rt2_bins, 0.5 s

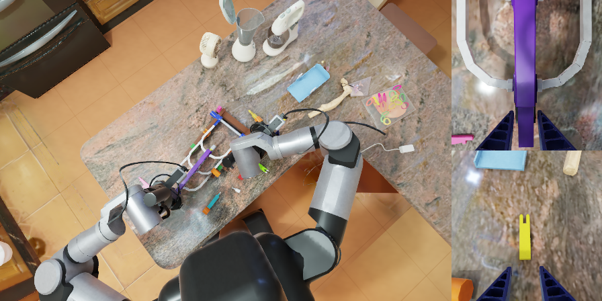R 360 -373 48, 27 -71 -65, -93 -36 0, 28. L 300 86 65, 10 -23 -97, -90 -44 2, 25. Camera 223 -84 960, 15 -7 -99, -43 -90 0

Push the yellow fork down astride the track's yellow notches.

0 132 120 118 128 128 128 186 128 128 128 128 128 128 189
